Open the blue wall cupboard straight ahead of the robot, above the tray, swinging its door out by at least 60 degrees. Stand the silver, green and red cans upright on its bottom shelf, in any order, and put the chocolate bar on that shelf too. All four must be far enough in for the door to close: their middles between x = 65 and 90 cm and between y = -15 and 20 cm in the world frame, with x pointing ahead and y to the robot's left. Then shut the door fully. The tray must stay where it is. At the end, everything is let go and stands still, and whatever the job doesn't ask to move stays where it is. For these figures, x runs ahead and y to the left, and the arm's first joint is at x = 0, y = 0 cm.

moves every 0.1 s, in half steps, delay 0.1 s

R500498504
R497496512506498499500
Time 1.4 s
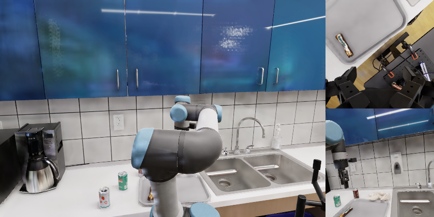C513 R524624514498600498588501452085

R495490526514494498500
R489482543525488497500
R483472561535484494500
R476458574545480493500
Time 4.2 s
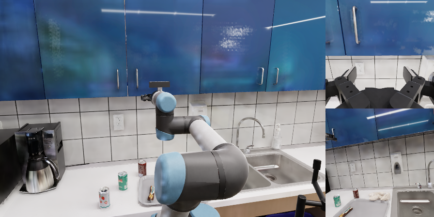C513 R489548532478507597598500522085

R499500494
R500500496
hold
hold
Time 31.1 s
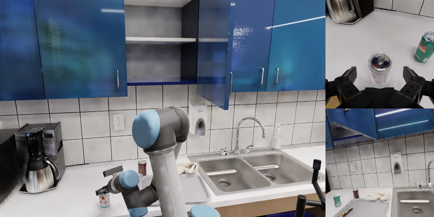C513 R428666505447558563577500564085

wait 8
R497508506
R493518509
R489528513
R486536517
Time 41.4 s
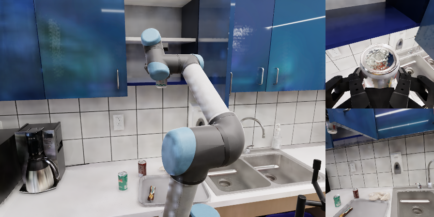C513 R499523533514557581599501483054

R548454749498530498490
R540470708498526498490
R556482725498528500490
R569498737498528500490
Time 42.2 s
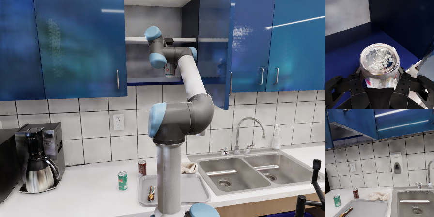C513 R512514583531556576592501462054

R558534633496516500490
R542530597498512500490
R527526563498508500490
R514522540
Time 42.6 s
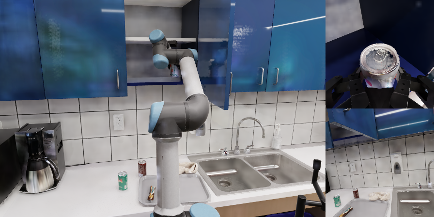C513 R519516598536557574590501456054

R507520527
R504518521
R502516516
R500514514
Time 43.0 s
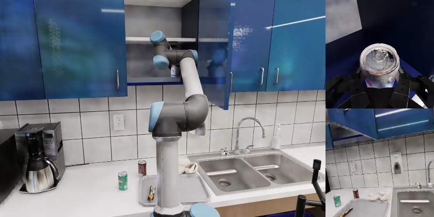C513 R521517601537557573589501454054

R499510510
R499506506
hold
hold
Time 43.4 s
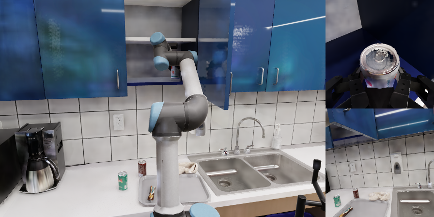C513 R521519603538557573589500454054

R500498496
R500496496
R500496496
R500496496
R498498496
R498498496
R498498496
R498496496
R500496496
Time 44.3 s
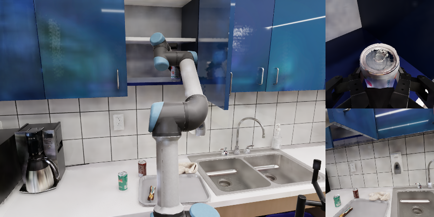C513 R521519603538558573589500454054

R500498496
R500502496
R500504496
R500508496
R500508496
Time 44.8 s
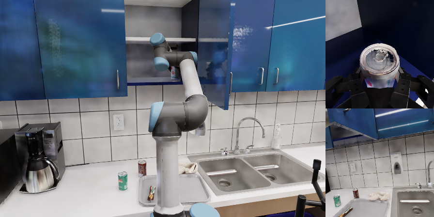C513 R521520603538558573589500454054

R498506496
R498504498
R500504498
R500500498500498500525
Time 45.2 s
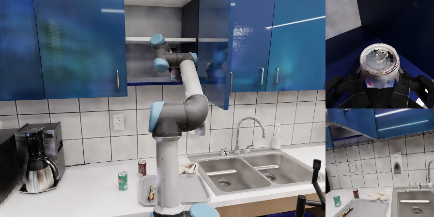C513 R521521603538558573589500454054

R498498496500498500525
R498496496500498500525
R498492496500500500525
R499486494500500500525
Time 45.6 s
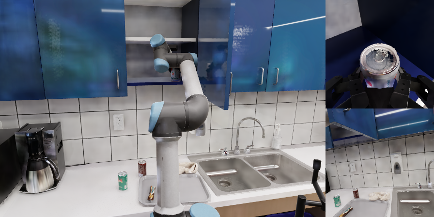C513 R521521603537557573589500455061

R497482492500500500512
R497484494
R498492498
R498498500
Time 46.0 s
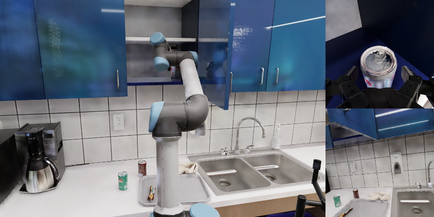C513 R520519601537557573589500455079

R498504504
R498506504
R497506506
R499506506
R499506506
R499506506
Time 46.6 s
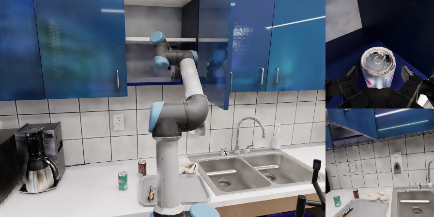C513 R520518601537557573589500455079

R499506506
R500506504
R500504502
hold
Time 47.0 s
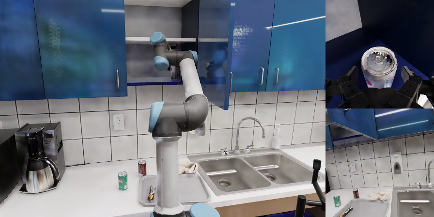C513 R520519601537557573589500455079

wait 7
R493498491
R475500467500494500500
R451506432498488502500
R424510385498480502500
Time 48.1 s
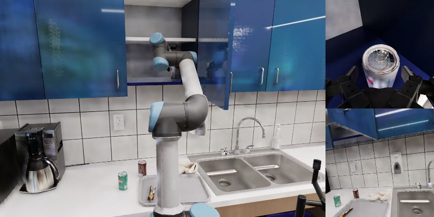C513 R519520601537558573589500455079

R401522338496472502500
R385536298496466504500
R381558266494462503500
R408548309496470504500
